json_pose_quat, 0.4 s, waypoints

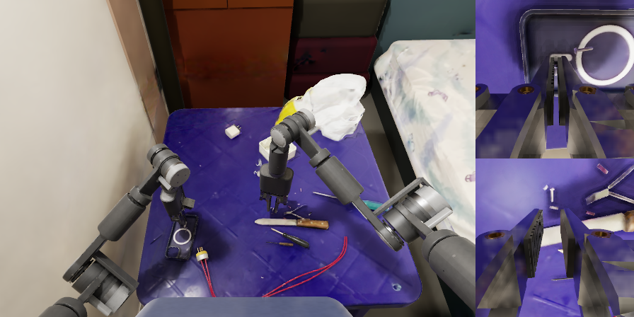R 524 -85 53, 0 0 -100, -24 -97 0, 15. L 498 206 23, 0 0 -100, -99 11 0, 3. Camera 12 -4 957, 62 3 -79, 0 -100 -3
{"right": {"position": [0.524, -0.085, 0.053], "rotation": [0.001, -0.992, 0.123, 0.002], "gripper": 0.015}, "left": {"position": [0.498, 0.206, 0.023], "rotation": [0.002, 0.666, -0.746, 0.001], "gripper": 0.003}}

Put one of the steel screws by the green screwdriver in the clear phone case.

{"right": {"rotation": [0.002, -0.992, 0.123, 0.001], "gripper": 0.016}, "left": {"position": [0.499, 0.208, 0.021], "rotation": [0.001, 0.666, -0.746, 0.001], "gripper": 0.016}}
